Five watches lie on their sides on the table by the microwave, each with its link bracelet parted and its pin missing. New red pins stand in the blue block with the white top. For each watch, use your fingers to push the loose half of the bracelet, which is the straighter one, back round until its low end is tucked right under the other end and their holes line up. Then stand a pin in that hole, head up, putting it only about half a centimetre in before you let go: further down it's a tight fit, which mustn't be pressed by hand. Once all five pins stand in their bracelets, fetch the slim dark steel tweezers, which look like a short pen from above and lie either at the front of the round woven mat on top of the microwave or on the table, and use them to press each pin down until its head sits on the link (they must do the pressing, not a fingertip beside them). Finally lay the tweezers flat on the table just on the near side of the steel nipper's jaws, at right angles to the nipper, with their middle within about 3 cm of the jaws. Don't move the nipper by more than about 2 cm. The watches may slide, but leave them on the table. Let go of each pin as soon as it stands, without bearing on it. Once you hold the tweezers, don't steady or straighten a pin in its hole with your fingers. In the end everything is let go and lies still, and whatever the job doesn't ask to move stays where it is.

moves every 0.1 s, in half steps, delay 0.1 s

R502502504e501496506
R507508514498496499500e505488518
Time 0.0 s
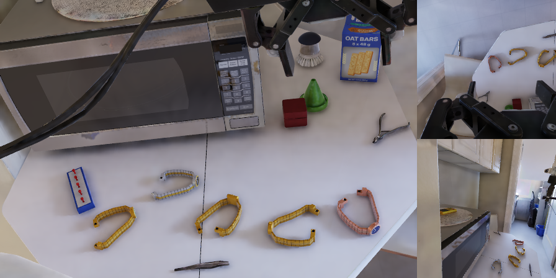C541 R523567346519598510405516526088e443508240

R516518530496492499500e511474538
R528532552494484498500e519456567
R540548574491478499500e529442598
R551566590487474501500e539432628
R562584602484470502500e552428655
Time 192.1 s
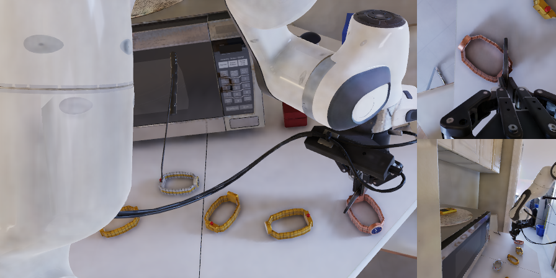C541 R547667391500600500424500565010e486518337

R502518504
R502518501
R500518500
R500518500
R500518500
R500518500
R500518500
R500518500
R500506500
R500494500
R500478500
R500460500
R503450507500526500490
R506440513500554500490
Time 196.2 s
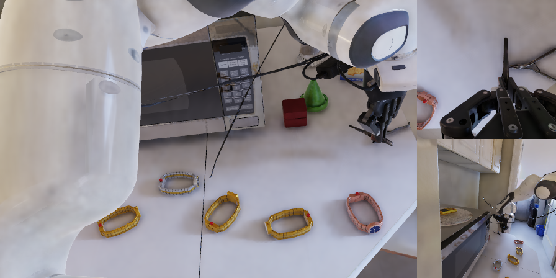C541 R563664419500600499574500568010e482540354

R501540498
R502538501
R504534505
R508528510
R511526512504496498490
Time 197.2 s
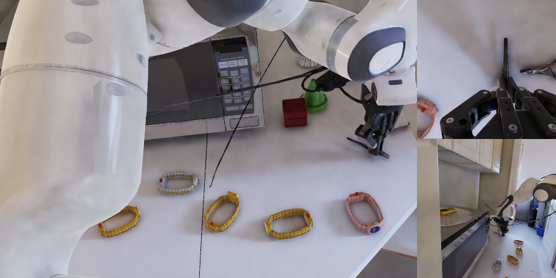C541 R562670417499600498574503567010e483543355

R511510512505496496490
R511510509504496498490
R508506505
R505504503
hold
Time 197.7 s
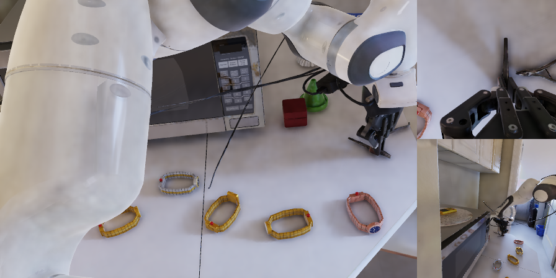C541 R563672419500600500573500568010e484544356

hold
hold
R498498499500500500514
R498498499500500500508
R498498499500500500508
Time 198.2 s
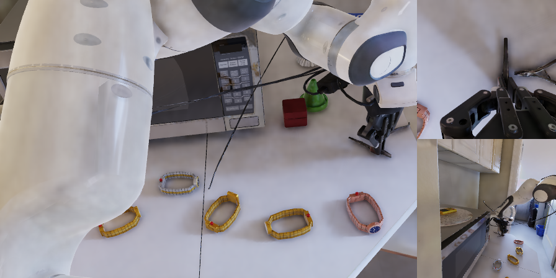C541 R563672419500600500573500569019e484544355

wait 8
R498494499
R498490499
R498478499
R498468499
R498444496
R497426493
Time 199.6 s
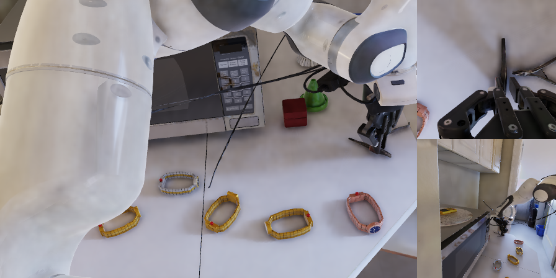C541 R564669420501600501573499569017e484542355

R493412488
R488406482495500504500
R484414477492500505540
R483426475492500505540
R481452474492502505539
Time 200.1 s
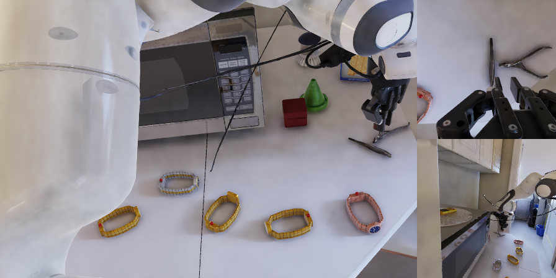C541 R565655422501600503572497569031e482537353

R484472473492502505529
R484488473492504502520
R486494474492504502510
R488494475492502502500
R490492479492502502500
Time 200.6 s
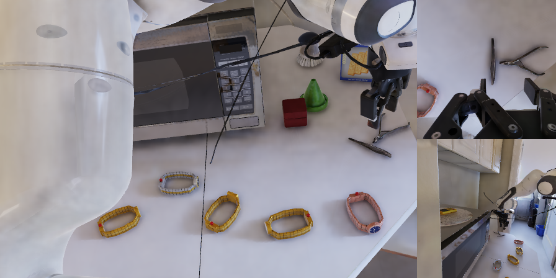C541 R564653421501600503572498570060e481534351

R490490482494504501500
R493490488
R494494494
R498496496
R500500500
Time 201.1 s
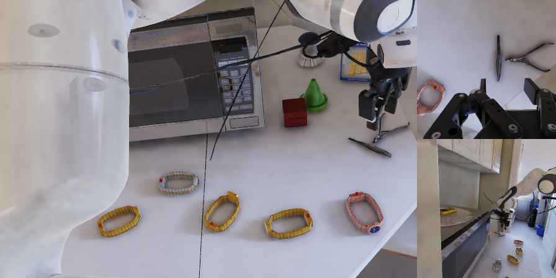C541 R563651419500600500573500568060e481532351

hold
hold
R502502501
R502502501
R502502501
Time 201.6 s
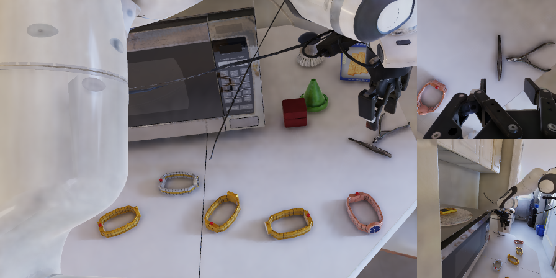C541 R563651419500600500573500568060e481532350

R502502501
R502502501
R502502501
R502502501
R502502501
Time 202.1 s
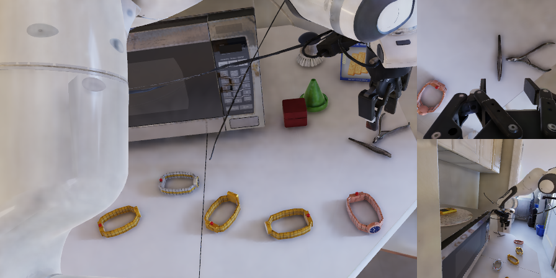C541 R563651419500600500573500568060e481532350

R502502501
R502502501
R502502501
R502502501
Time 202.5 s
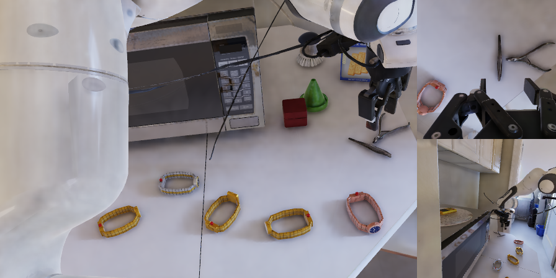C541 R563651419500600500573500568060e481532350

R502502501
R502502501
R502502501
R502502501
done
